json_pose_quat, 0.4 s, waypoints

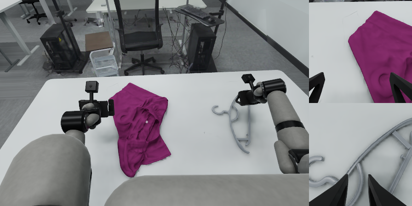R 602 -372 78, 55 6 -83, 11 -99 0, 27. L 519 298 151, 80 -1 -60, 0 -100 1, 89. Base. Camera 66 61 653, 68 1 -74, 0 -100 -1
{"right": {"position": [0.602, -0.372, 0.078], "rotation": [0.016, -0.956, -0.052, -0.287], "gripper": 0.027}, "left": {"position": [0.519, 0.298, 0.151], "rotation": [0.004, 0.893, 0.002, 0.449], "gripper": 0.089}, "base": [0.000, 0.000, 0.000]}

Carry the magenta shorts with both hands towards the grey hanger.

{"right": {"position": [0.548, -0.266, 0.082], "rotation": [0.102, -0.953, -0.079, -0.274], "gripper": 0.033}, "left": {"position": [0.518, 0.298, 0.151], "rotation": [0.004, 0.894, 0.002, 0.449]}, "base": [0.000, 0.000, -0.001]}
